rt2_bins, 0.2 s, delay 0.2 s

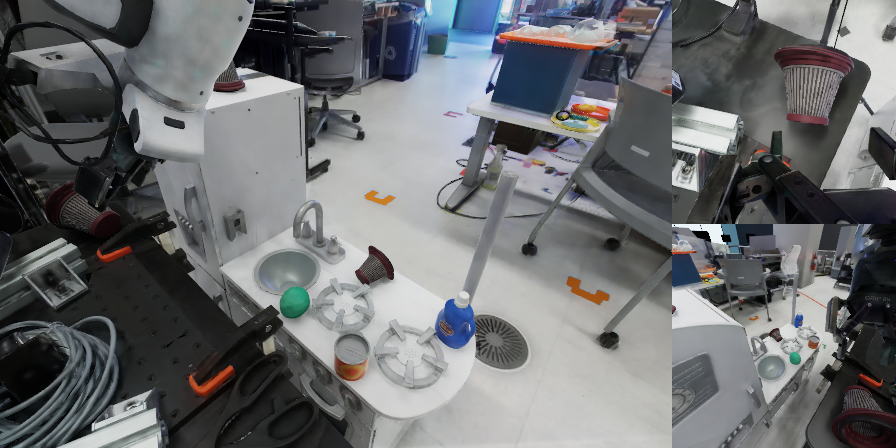R 315 178 338, -33 54 -77, 86 51 0, 69. Camera 232 -334 595, 59 56 -59, 70 -71 3

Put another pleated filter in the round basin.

0 126 129 123 127 132 123 52
